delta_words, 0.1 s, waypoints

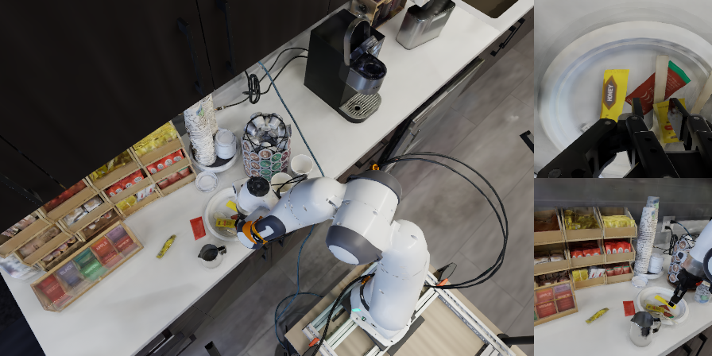R -101 1284 470, -21 97 8, -37 0 -93, 31. Camera 1344, 0 90 44, 100 0 0

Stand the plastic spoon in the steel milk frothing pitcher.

R right 1 down 2 near 10 tipnear 2 ccw 1 tipright 5 close 1
